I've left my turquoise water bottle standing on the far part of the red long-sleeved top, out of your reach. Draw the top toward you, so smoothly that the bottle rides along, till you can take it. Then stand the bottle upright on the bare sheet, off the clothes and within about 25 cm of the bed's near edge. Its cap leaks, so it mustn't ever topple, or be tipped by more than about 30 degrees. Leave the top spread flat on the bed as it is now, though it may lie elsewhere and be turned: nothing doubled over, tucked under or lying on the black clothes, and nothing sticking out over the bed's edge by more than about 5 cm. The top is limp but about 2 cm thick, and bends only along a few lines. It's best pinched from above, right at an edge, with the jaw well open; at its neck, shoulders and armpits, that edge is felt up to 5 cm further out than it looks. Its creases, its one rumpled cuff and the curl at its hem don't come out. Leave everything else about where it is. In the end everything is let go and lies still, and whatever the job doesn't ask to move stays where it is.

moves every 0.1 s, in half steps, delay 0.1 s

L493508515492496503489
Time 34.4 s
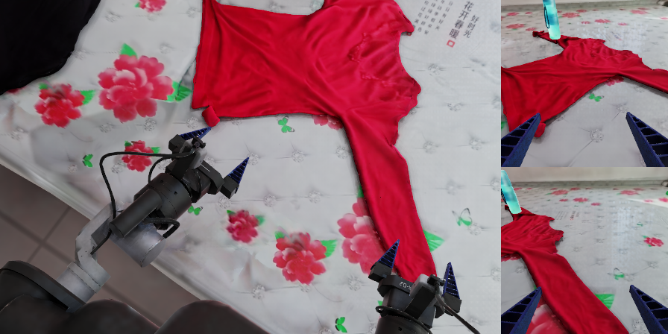C573 R585759286540527587591501458104e528721167 L490762345562529573576499435104e407722244

L484516529487492506489
L471524560476484512494
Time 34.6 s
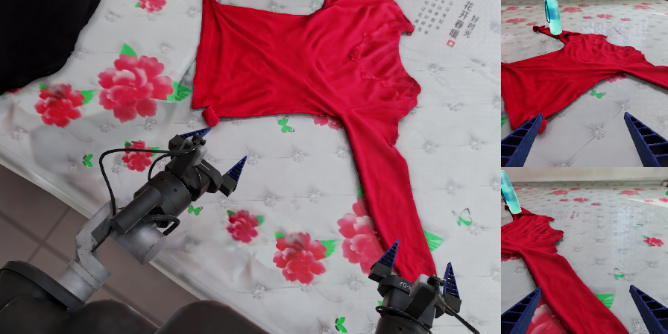C573 R585759286540527587591501458104e528721167 L489764346561532572577499436099e407722244

L459536581466476517500
L454530591464474518500
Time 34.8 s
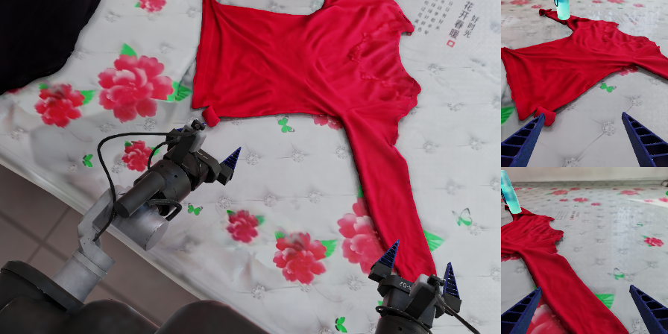C573 R585759286540527587591501458104e528721167 L485768354553545572581497442093e412724249

L455532588464476518500e525494615
L454538591465476520500e524480630
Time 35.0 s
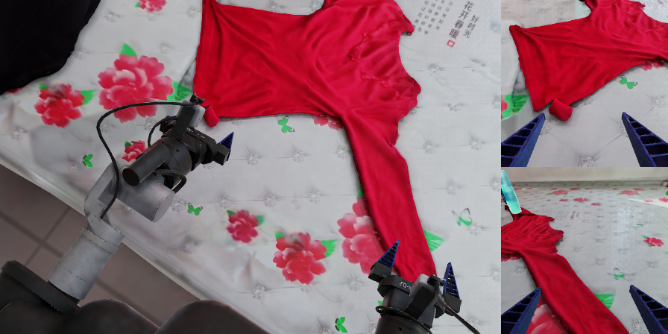C573 R585759286540527587591501458104e528721167 L480772362543558569587494451093e416724258

L453548590465478523500
L457562587461476521500
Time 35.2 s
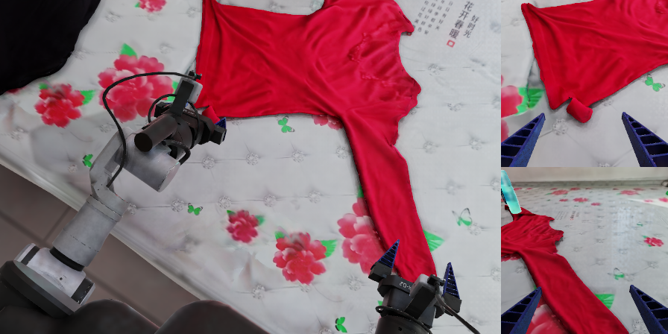C573 R585759286540527587591501458104e528721167 L475777372532570564591495459093e419722272

L453570590461474521500
L468556565472480515500
